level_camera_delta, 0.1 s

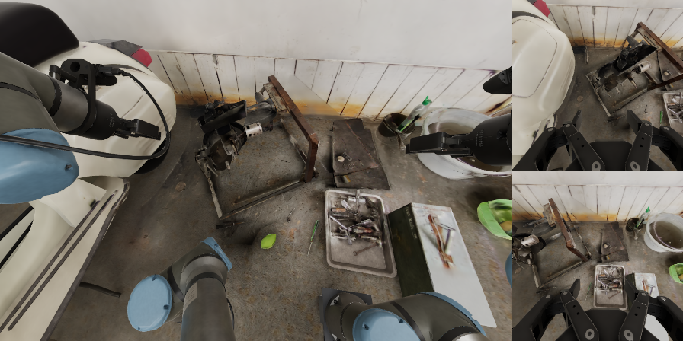R 365 333 231, 5 87 49, 99 1 -13, 87. L -317 345 315, 5 89 46, 99 0 -11, 88. Camera 953, -4 86 50, 100 5 0

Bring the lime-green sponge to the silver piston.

L503505501498505501500
